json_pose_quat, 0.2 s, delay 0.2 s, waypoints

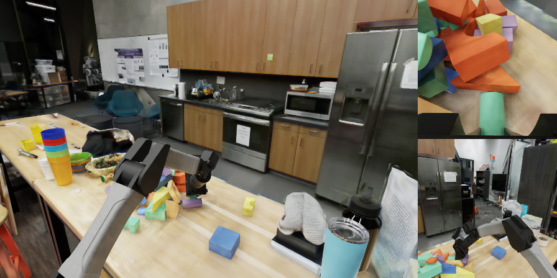R 566 43 21, 51 57 -65, 67 -73 -11, 26. Camera -136 -382 556, 85 42 -33, 45 -89 1
{"arm": {"position": [0.566, 0.043, 0.021], "rotation": [0.198, -0.855, -0.306, -0.370], "gripper": 0.026}}

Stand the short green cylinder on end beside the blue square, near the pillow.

{"arm": {"position": [0.564, 0.038, 0.042], "rotation": [0.195, -0.855, -0.307, -0.371], "gripper": 0.020}}
